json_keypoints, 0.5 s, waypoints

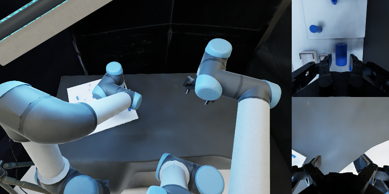R 335 -254 314, 1 1 -100, -66 -75 -1, 85. L 501 116 66, -1 0 -100, 26 -97 0, 42. Camera -81 5 982, 54 -4 -84, -7 -100 0
{"right": {"points": [333.9, -254.1, 433.5, 370.3, -214.2, 314.2, 300.7, -292.8, 312.9]}, "left": {"points": [502.0, 115.3, 186.0, 509.2, 85.6, 65.9, 493.4, 145.4, 66.1]}}

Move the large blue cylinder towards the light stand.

{"right": {"points": [333.9, -254.1, 433.4, 370.2, -214.2, 314.1, 300.6, -292.7, 312.7]}, "left": {"points": [500.7, 114.5, 160.0, 508.0, 84.7, 39.9, 492.1, 144.6, 40.1]}}
